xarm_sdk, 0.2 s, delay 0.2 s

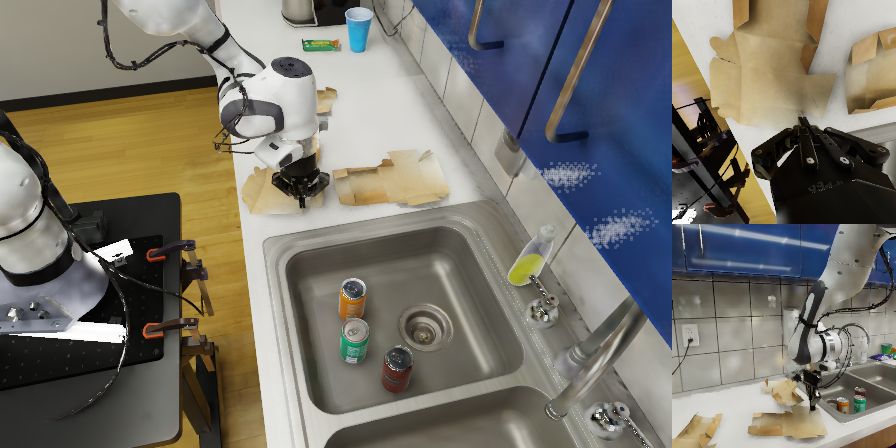R 488 126 32, 0 0 -100, 97 -24 0, 2. Camera 407 -573 789, 14 62 -77, 97 -22 0
arm.set_servo_cartesian([488.5, 126.1, 31.5, 179.9, 0.1, 76.2])
arm.set_gripper_position(23)

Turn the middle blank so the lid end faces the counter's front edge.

arm.set_servo_cartesian([487.1, 127.8, 33.0, 179.9, 0.1, 77.0])
arm.set_gripper_position(5)
